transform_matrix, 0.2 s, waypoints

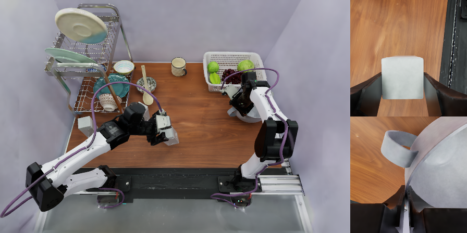R 324 -340 124, 20 0 -98, 73 -67 15, 4. L 179 40 211, 21 -84 -51, -98 -18 -10, 57. Camera -160 5 965, 48 -1 -88, 0 -100 1
right matrix: 0.653 0.732 0.196 0.324 0.746 -0.666 0.001 -0.340 0.131 0.146 -0.981 0.124; gripper: 0.004
left matrix: 0.012 -0.979 0.206 0.179 -0.515 -0.183 -0.837 0.040 0.857 -0.096 -0.506 0.211; gripper: 0.057

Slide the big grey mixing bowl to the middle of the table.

right matrix: 0.638 0.747 0.186 0.316 0.759 -0.651 0.011 -0.312 0.130 0.134 -0.982 0.122; gripper: 0.000
left matrix: 0.013 -0.978 0.207 0.179 -0.515 -0.184 -0.837 0.040 0.857 -0.096 -0.506 0.211; gripper: 0.016
